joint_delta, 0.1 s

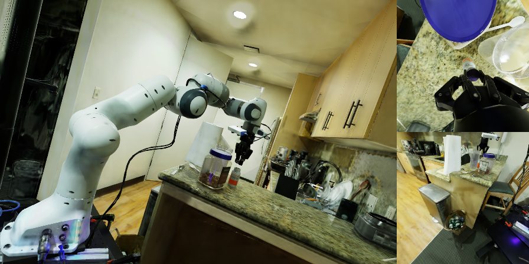R joints -3 44 3 -50 0 96 21, 760 -6 139, 4 3 -100, 38 93 4, 40. Camera -218 -674 328, 68 73 -9, 71 -63 30

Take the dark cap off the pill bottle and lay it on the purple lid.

R498404499422491486489460
